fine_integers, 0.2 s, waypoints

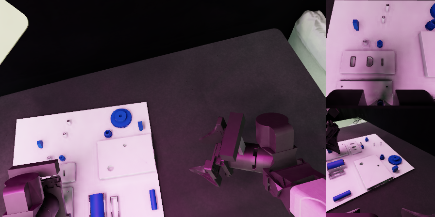R 335 -159 108, 56 72 -42, 79 -61 0, 73. L 346 195 34, 58 -10 -81, -16 -99 1, 10. Camera 158 -2 769, 44 -15 -89, -32 -95 1
33498,-15873,10794,-20681,-10205,-13321,7337,34601,19468,3449,29283,-2299,9517,953

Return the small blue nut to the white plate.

33493,-15876,10795,-20695,-10192,-13321,7400,35023,19384,5381,28985,-2291,10348,0
